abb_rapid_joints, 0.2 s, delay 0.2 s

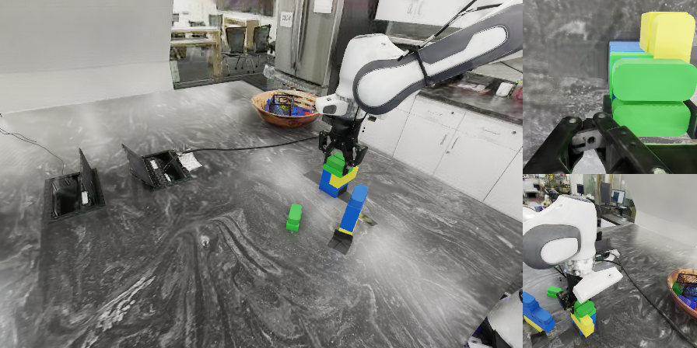R joints 62 4 -70 -126 5 127 -87, 528 -72 90, 0 0 -100, -96 28 0, 63. Camera 385 574 497, 43 -69 -58, -83 -55 4
MoveAbsJ [61.7,3.6,-70.1,-125.8,4.8,126.7,-86.8], vmax, fine, tool0;
g_MoveTo 62.8;

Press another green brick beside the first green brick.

MoveAbsJ [62.0,3.0,-70.2,-126.2,4.2,126.9,-86.2], vmax, fine, tool0;
g_MoveTo 88.2;
